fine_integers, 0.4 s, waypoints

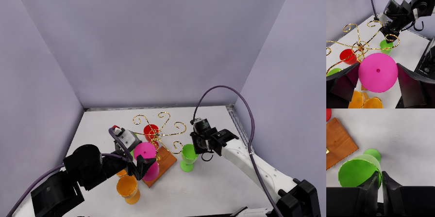R 307 -179 158, 50 10 -86, 18 -98 -1, 5. L 193 52 375, 60 -78 -18, -79 -61 -1, 74. Camera -51 6 831, 69 -3 -72, -5 -100 0
30656,-17890,15767,-29648,-2704,-8190,534,19343,5160,37469,18465,-9165,15409,7422

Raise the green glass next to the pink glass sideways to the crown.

30411,-18020,15550,-29763,-2611,-7960,0,18735,3745,37270,18335,-9598,15046,6226
